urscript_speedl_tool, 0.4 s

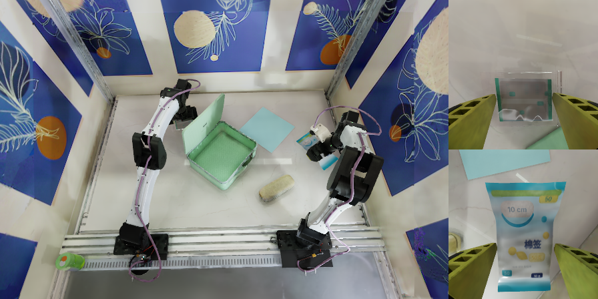R 384 897 517, -18 94 30, 81 -3 59, 84. L -215 912 697, -7 96 28, 97 0 23, 83. Camera 971, -2 86 50, 100 2 0

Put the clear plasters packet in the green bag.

speedl(in_tool([-0.001, -0.002, 0.000, 0.00, 0.00, 0.00]), a=5) # right
rq_move(136) # right
speedl(in_tool([0.001, -0.001, 0.002, 0.00, 0.01, 0.00]), a=5) # left
rq_move(137) # left
